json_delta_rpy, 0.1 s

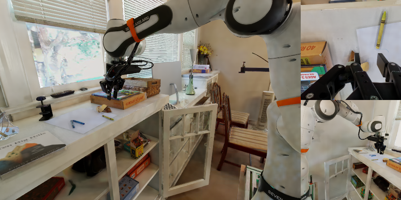R 695 58 104, 23 0 -97, 3 100 1, 34. Camera 125 526 294, 56 -78 -29, -82 -57 -2

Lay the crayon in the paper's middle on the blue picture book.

{"arm": {"position": {"x": -2.2, "y": 4.7, "z": -2.7}, "grip": 0.39}}
